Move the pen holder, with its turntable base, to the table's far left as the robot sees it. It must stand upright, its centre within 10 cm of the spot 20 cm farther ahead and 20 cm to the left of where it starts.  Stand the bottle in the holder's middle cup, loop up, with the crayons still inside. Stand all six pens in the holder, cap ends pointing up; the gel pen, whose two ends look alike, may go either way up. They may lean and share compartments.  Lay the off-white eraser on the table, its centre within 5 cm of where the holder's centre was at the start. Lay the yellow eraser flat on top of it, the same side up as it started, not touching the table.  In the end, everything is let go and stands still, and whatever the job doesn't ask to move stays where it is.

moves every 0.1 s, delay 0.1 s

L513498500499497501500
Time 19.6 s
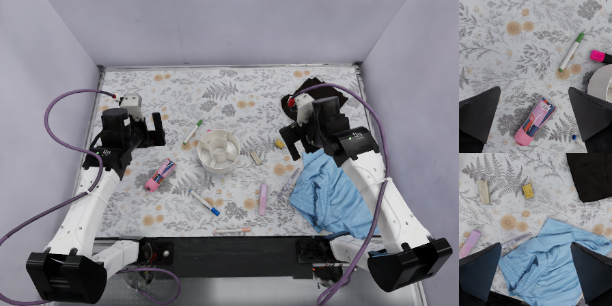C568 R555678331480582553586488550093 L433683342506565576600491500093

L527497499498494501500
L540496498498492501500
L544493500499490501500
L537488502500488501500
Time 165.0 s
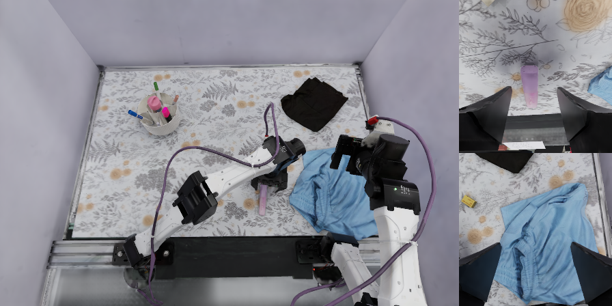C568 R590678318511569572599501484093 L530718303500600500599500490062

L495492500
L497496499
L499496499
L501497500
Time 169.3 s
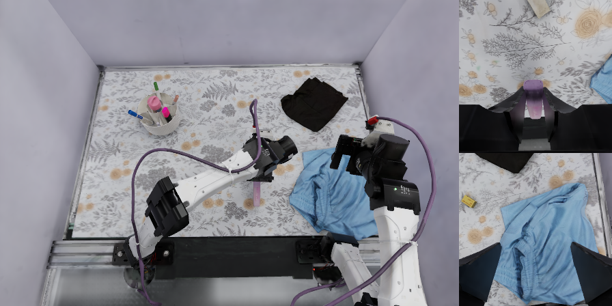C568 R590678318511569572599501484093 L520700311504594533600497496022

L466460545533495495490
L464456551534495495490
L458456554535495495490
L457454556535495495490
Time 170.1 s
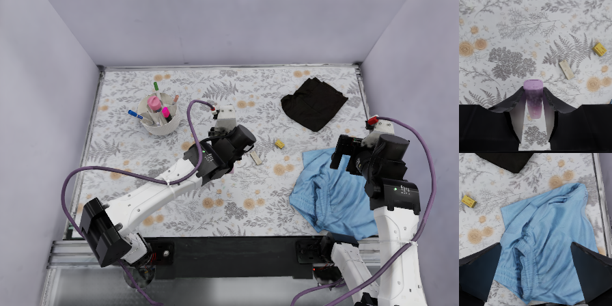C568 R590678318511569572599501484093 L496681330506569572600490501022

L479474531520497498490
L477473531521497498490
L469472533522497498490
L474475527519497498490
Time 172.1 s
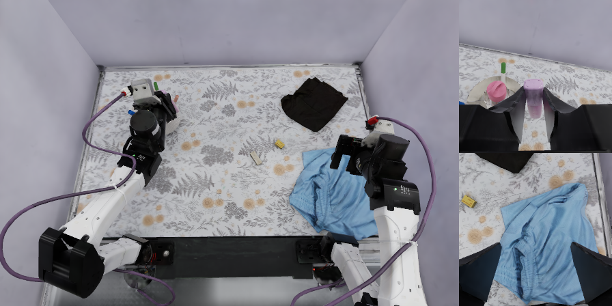C568 R590678318511569572599501484093 L447657363494506600598479507022

L469476520509505500490
L481479516507506500490
L482478517507506500490
L479480517506506500490
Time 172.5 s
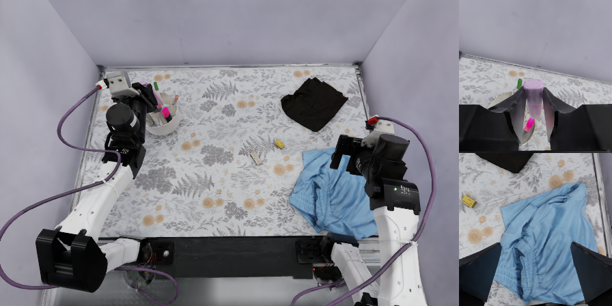C568 R590678318511569572599501484093 L435653367493502600597477507022

L471482520505506501490
L476486516505505501490
L478494515504505501490
L479500514504506501490
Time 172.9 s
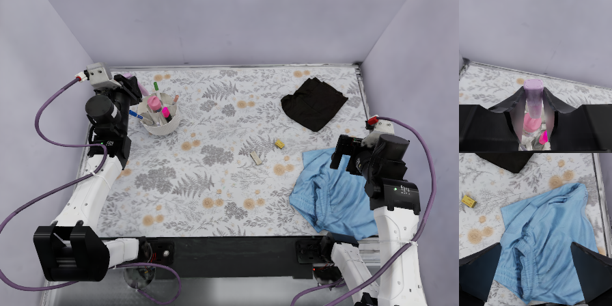C568 R590678318511569572599501484093 L424650371493501600597477507022

L472502517505506500490
L477497514506504500490
L486502511508504501490
L498505508510505501490
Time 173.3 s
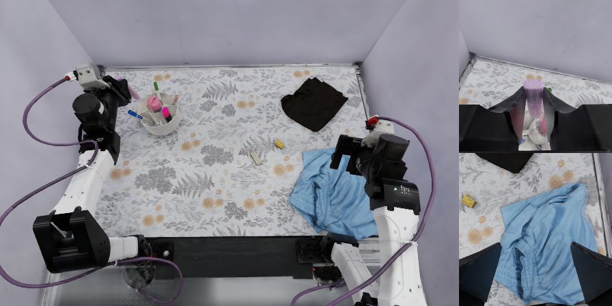C568 R590678318511569572599501484093 L414657374493506600597476508022

L499510508511505501490
L498517506508504501490
L498519504506503501490
L500512502507503501490
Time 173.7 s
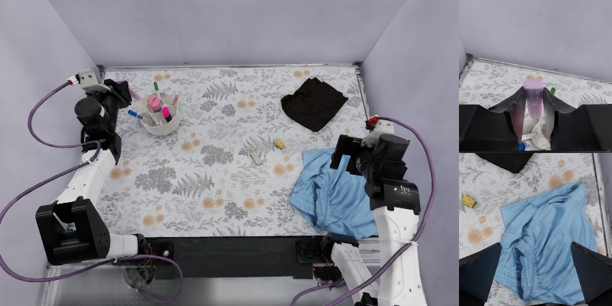C568 R590678318511569572599501484093 L413663376496503600597476505022

L503507501508503501490
L503507501507503501490
L502507501507502501490
L502505500506502501490
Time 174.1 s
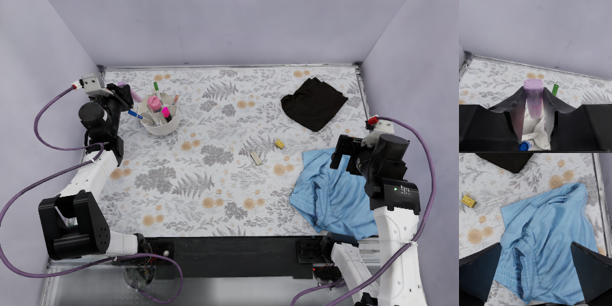C568 R590678318511569572599501484093 L413667376497502600597476504022

L501505500506502501490
L501505500506502501490
L501507500506502501490
L502506500505501501490
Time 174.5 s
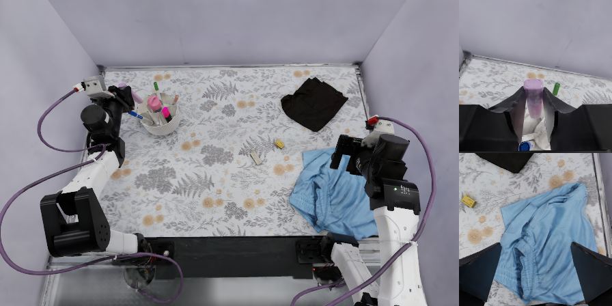C568 R590678318511569572599501484093 L413669376497501600597477503022

L502502499505501501490
L502498499505501501490
L502497499505501501490
L502498499505501501490
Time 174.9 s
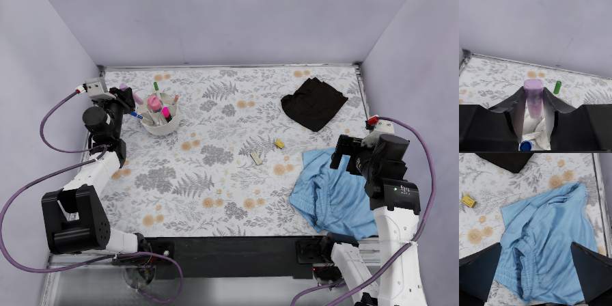C568 R590678318511569572599501484093 L413671377497501600597477503022

L502498499505501501490
L502497500504501501490
L501496501504501500490
L501495501503501500490
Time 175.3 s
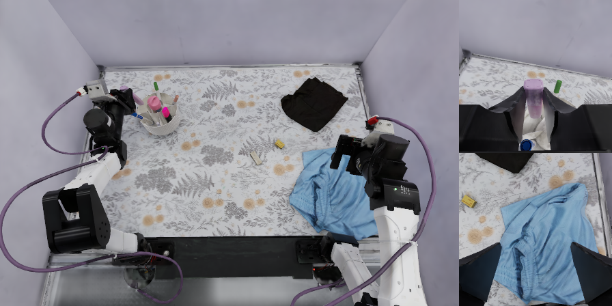C568 R590678318511569572599501484093 L413671376497499600597477503022

L501496500
L501498500
hold
hold
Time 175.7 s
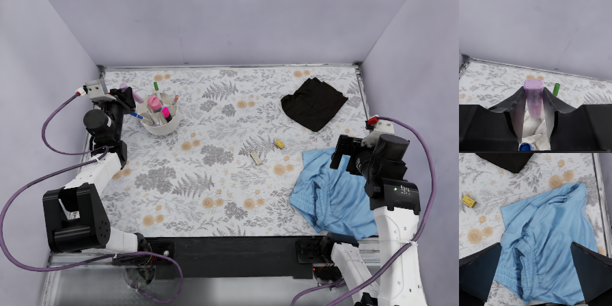C568 R590678318511569572599501484093 L413670376498496600597477501022

hold
L499510498
L499519496
L499528496
L499532498
L500530499
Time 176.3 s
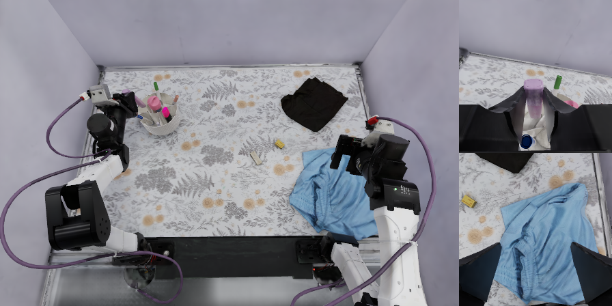C568 R590678318511569572599501484093 L413678375498499600597476501022

L501524500503500501490
L501518500504500501490
L501507501505500501490
L502503500505500501490
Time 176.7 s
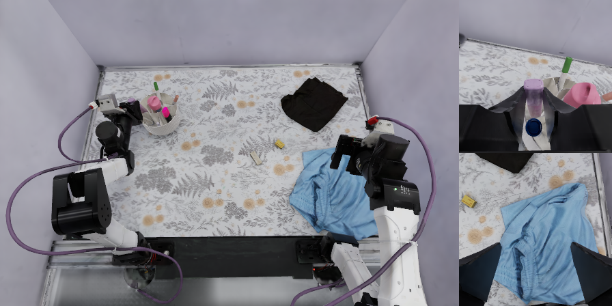C568 R590678318511569572599501484093 L414688375498501600597476502022

L502502500504500501490
L503504500503500501490
L502507500
L502507500
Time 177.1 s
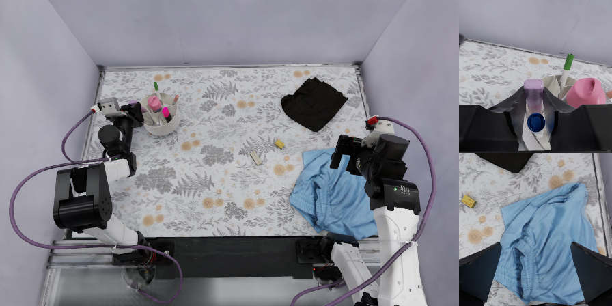C568 R590678318511569572599501484093 L414690374498498600597476501022

L501504500
L502504500
L502507500
L501508500
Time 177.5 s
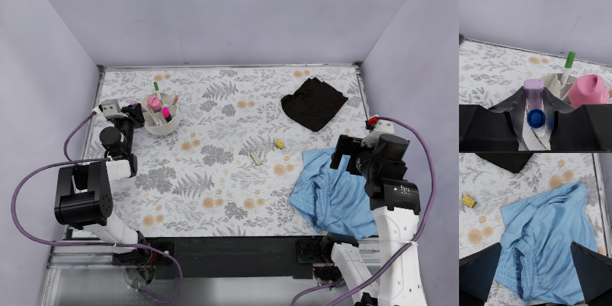C568 R590678318511569572599501484093 L414691374498496600597477501022

L501508500
L501508500
L501508500
L501508500
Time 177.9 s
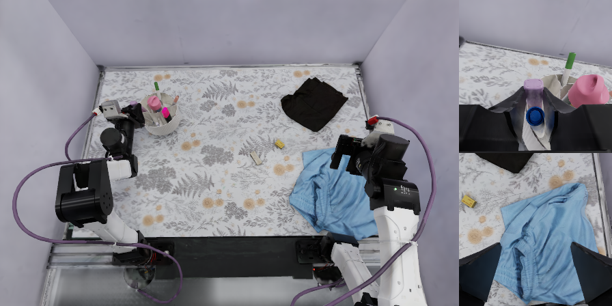C568 R590678318511569572599501484093 L414691374499495600597477500022

L501508500
L501508500
L502507500
L502507499
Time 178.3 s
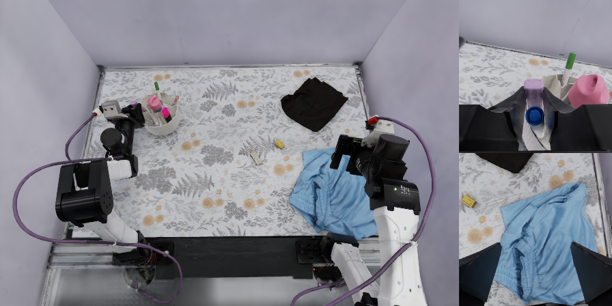C568 R590678318511569572599501484093 L414691375498494600597477500022

L502507499
L501507499
L501507499
L499503500
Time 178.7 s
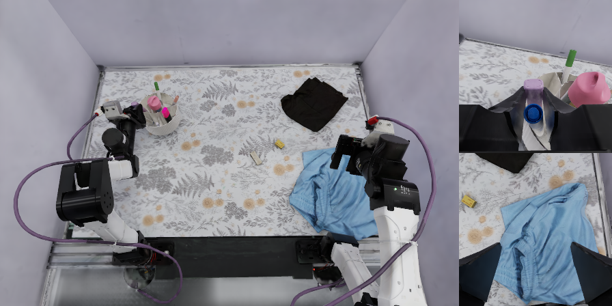C568 R590678318511569572599501484093 L414692374498496600597477501022

hold
hold
L499500500500500500516
L499500500500500500516
L499500500500500500515
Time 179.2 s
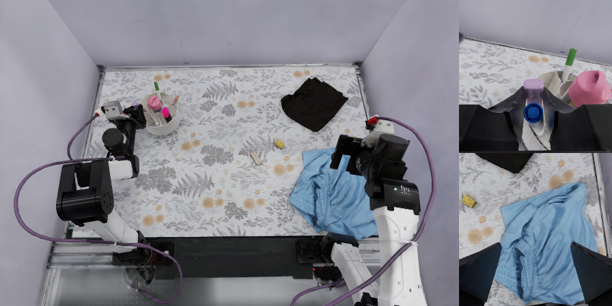C568 R590678318511569572599501484093 L414694374498498600597476502035

L499496500
L499490501504500500500
L499489501504500501500
L500489501504500501500
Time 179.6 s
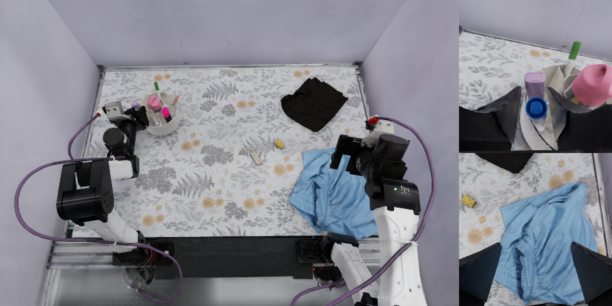C568 R590678318511569572599501484093 L414695374498500600597476502037

R491504503498497500468 L497478500504500500500
R482508506496493499468 L495466499504500500500
R470514509492489498476 L492455499503500500500
R464517511490488498500 L491446499503500500500
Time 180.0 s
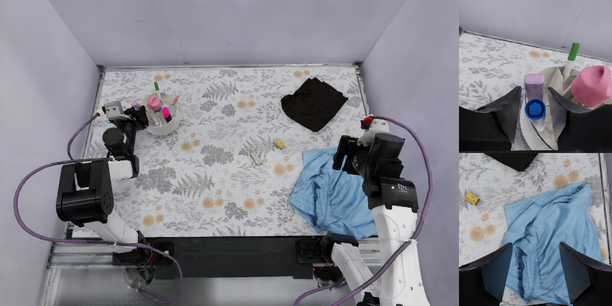C568 R586680319507570571599501490062 L414693374498500600597476502037

R468515510490490497500 L490450500
R469512511492492497500 L492462501498499501500
R469511511493493497500 L494476499492498502500
R465512511493492498500 L494483498488497503500
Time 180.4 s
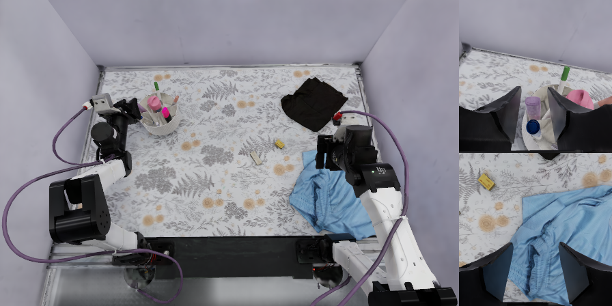C568 R573687322498578562600498507061 L412680373497499600597477503037

R477508509495496498500 L495485499490498503500
R476507510496496498500 L494484492489497503500
R473506512496496498500 L493485484487496504500
R464509514495494498500 L492483477485494505500
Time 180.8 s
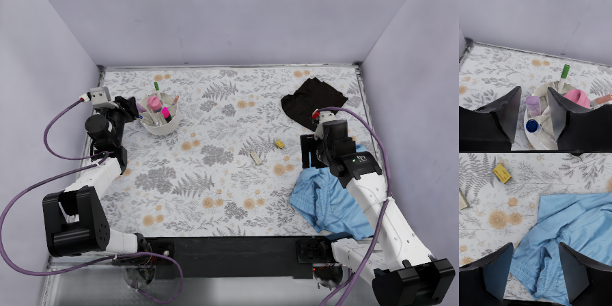C568 R565691324494583556599497515061 L412678372497508600598479505037

R473507511497496499500 L492480483490495504500
R475508511497497499500 L492481476490495504500
R473507512497496499500 L493489469487495504500
R463510516496494499500 L494491459484495505500
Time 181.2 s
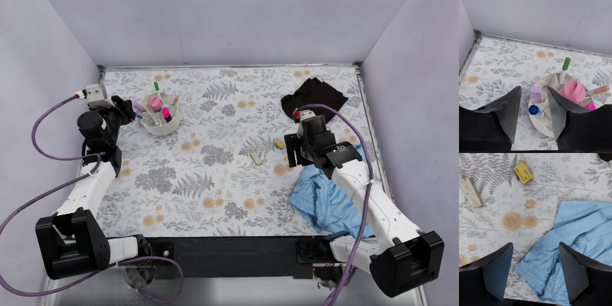C568 R555696326491586550597497523061 L411674365494518598598484509037

R471509512497495499500 L494487468489495505500
R472510511497495499500 L494487466490495505500
R471509512497495499500 L494492465489496505500
R462511515495493499500 L496494458486496505500
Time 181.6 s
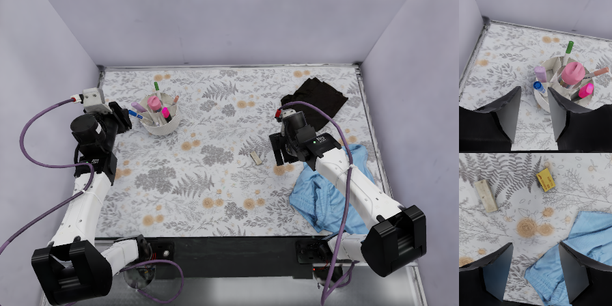C568 R546700328489589544595497530061 L411672355491528596599489513037

R470510511496495499500 L496491467490496504500
R471513508494494499500 L496491470491496504500
R473512506494493500500 L496494474491497504500
R469513507493491500500 L496497474490497504500
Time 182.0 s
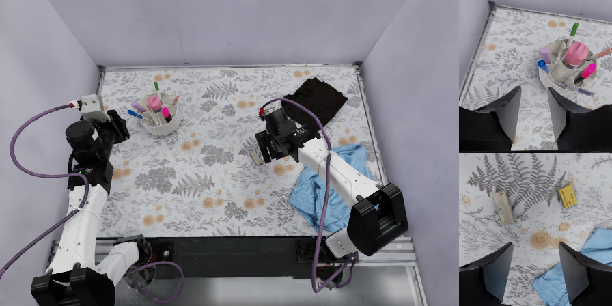C568 R536705332488591539593496537061 L411671346488537592599493515037

R474514503492491500500 L496492477493497503500
R480513499492491499500 L496490481495497503500
R486510499493491499500 L496490484497497503500
R488509498493491498500 L496491487498498502500
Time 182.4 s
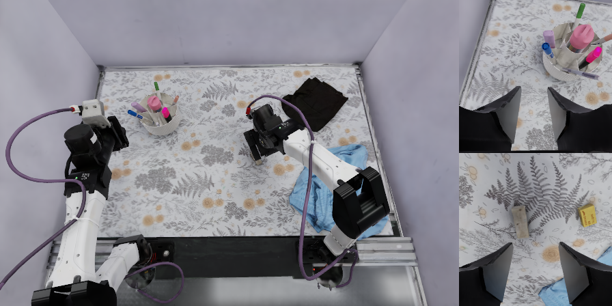C568 R528709335485593533590499543061 L411673339487544589599497516037

R490509497493492498500 L496490489499498502500
R492507496494493498500 L496490492
R495507495495494498500 L497491494
R496507495496495499500 L497491496
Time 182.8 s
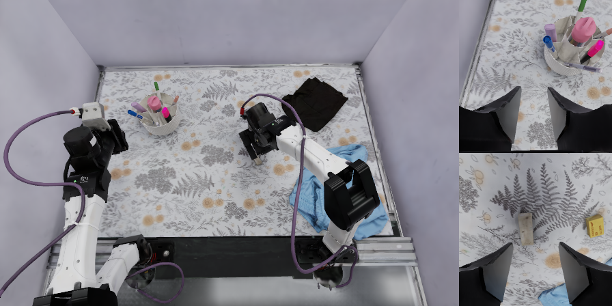C568 R525712336485595528588500547061 L411673337486545588599498516037

R496508496497496499500 L497491497
R496509496497496499500 L497490497
R496506497498497499500 L497490498
R497504498499497499500 L497490498
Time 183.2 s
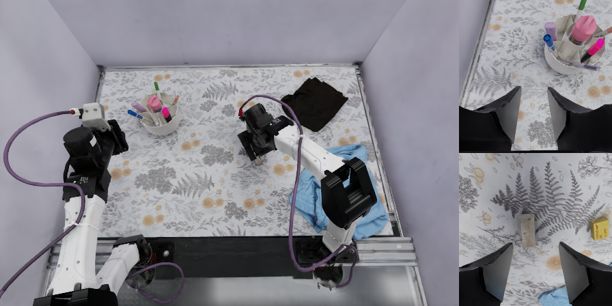C568 R525714335485595526587500549061 L411673336486546588599498517037

R498502498 L497490500
R498502499 L498493500
R498502498 L499497500
R498502498
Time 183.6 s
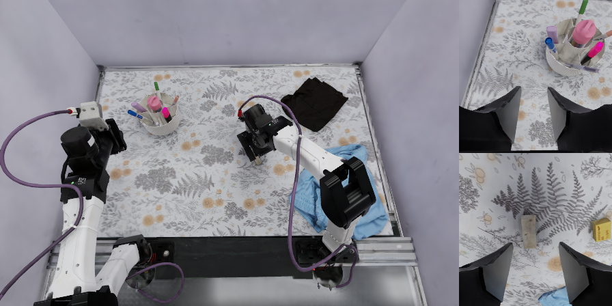C568 R524714335485595526587500549061 L410670336485545588598499518037

R499502498
R500502499
R500501499
hold
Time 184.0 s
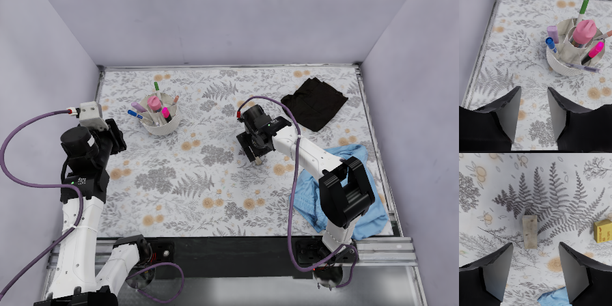C568 R524715335485596526586500551061 L410670336484545588598499518037

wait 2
R497500499
R495501499499499500500
R492502498
R493502499
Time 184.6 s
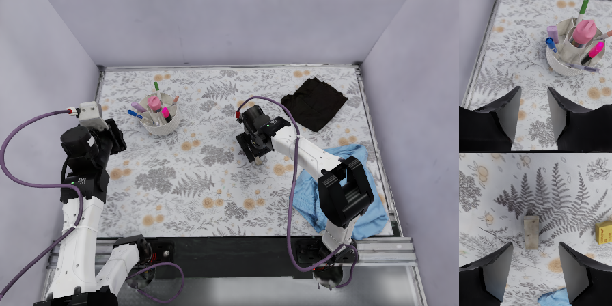C568 R523716335485596525585500552061 L410670336484545588598499518037

R497504498
R500505498
R501505499
R501508499
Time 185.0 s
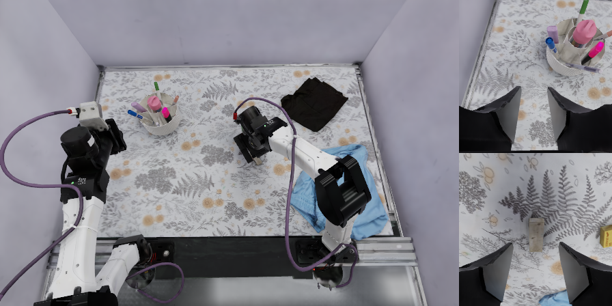C568 R522716334485596524585500553061 L410670336484545588598499518037

R501511499
R502511498
R503514497
R503515496
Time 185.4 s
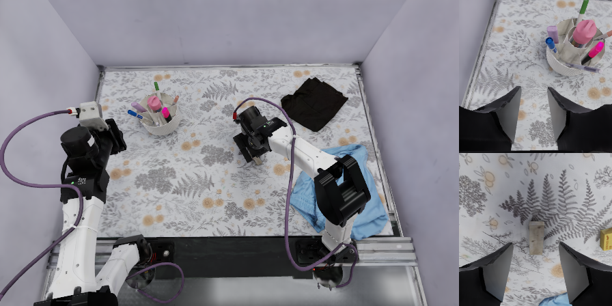C568 R521717335484595525585500553061 L410670336484545588598499518037

R503513496
R503514496
R503514496
R503513497
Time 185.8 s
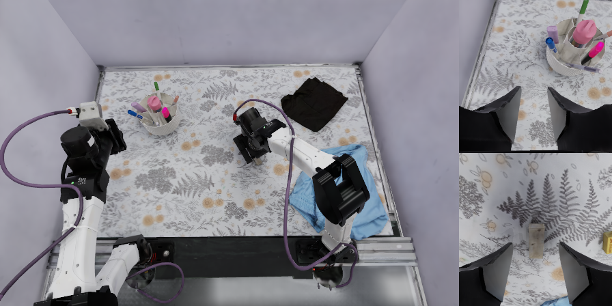C568 R521719335484595525585500553061 L410670336484545588598499518037

R503514496
R503513496
R503513496
R503512496
